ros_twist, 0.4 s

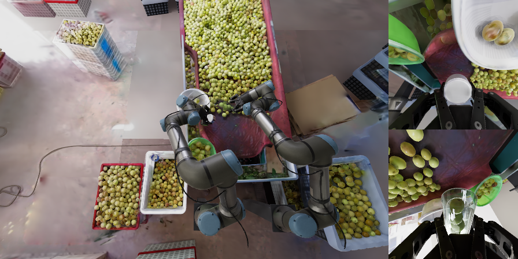R 724 95 234, -31 78 -54, -94 -17 29, 62. L 641 221 225, -7 -61 -79, 100 -10 -1, 63. Camera 205 330 1432, 28 1 -96, 2 -100 0

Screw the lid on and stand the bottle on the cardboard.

right_twist: {linear: {x: 0.000, y: 0.000, z: 0.000}, angular: {x: 0.00, y: 0.00, z: 0.00}}
right_gripper: {position: 0.021}
left_twist: {linear: {x: 0.141, y: 0.004, z: 0.155}, angular: {x: -0.54, y: 0.13, z: 0.18}}
left_gripper: {position: 0.022}
